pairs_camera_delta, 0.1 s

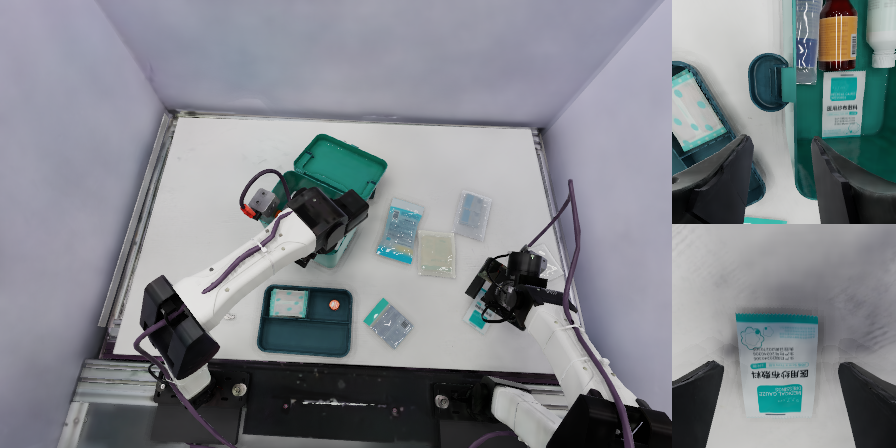R 373 191 830, 23 11 97, 80 54 -25, 81. L -79 42 743, -44 1 90, 49 -84 25, 43. Camera 866, 0 -39 -92

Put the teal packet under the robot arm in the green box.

R: position x=+3 y=-6 z=+12 rotation rx=+1.5 ry=+0.2 rz=-1.1 grip=+1 | L: position x=-76 y=+19 z=-14 rotation rx=-1.5 ry=+1.5 rz=-2.8 grip=+7
